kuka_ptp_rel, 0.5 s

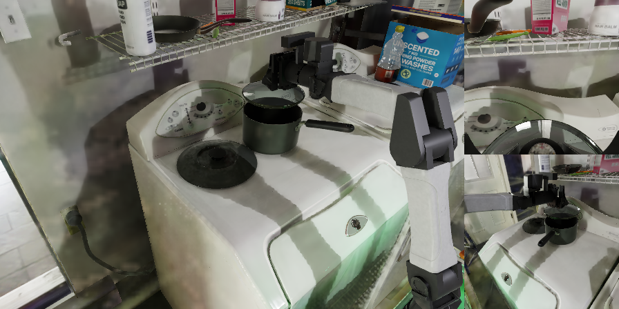R joints -14 118 107 4 -9 -1, 618 -126 214, 99 -9 -12, -9 -100 1, 51. Camera -25 518 583, 64 -50 -58, -61 -79 0

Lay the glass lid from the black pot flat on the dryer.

PTP_REL {A1 0.01, A2 0.07, A3 -0.03, A4 0.05, A5 0.01, A6 0.00}
GRIP(10.2)
